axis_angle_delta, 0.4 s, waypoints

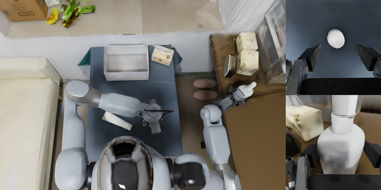R 416 -654 185, 49 -84 -26, -87 -50 -1, 78. L 271 -116 64, 1 -5 -100, -18 98 -5, 71. Camera 24 -37 1258, 34 -2 -94, -4 -100 1

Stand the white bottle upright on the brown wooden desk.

right rotation: 0.43 0.83 -0.35 0.1; gripper: 3.7
left position: -0.2 -0.5 -4.1; rotation: 0.37 0.93 -0.03 0.2; gripper: 7.2
